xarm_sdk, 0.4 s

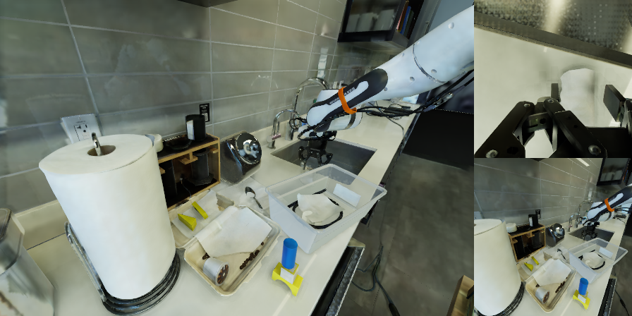R 635 -192 25, 1 1 -100, -91 -41 -1, 53. Camera 235 512 453, 72 -52 -46, -58 -82 3
arm.set_servo_cartesian([635.4, -192.1, 25.3, -179.1, 0.2, -65.7])
arm.set_gripper_position(517)

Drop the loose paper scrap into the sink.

arm.set_servo_cartesian([637.6, -192.5, 11.6, -178.8, 0.0, -65.5])
arm.set_gripper_position(520)
